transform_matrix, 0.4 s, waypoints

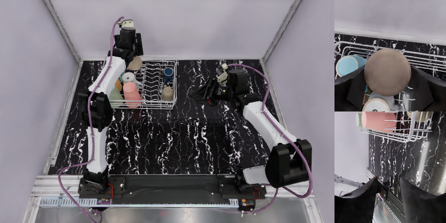R 320 -102 223, 48 76 -45, 9 -55 -83, 39. L 611 202 222, 88 12 -46, 14 -99 0, 67. Camera -174 12 952, 50 1 -86, 0 -100 -1
right matrix: 0.875 0.091 0.476 0.320 -0.355 -0.550 0.756 -0.102 0.331 -0.830 -0.449 0.223; gripper: 0.039
left matrix: 0.459 0.136 0.878 0.611 0.060 -0.991 0.122 0.202 0.886 -0.004 -0.463 0.222; gripper: 0.067

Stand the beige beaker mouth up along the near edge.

right matrix: 0.886 0.098 0.453 0.327 -0.369 -0.444 0.816 -0.099 0.281 -0.890 -0.358 0.226; gripper: 0.038
left matrix: 0.457 0.116 0.882 0.589 0.184 -0.982 0.034 0.192 0.870 0.147 -0.470 0.284; gripper: 0.027
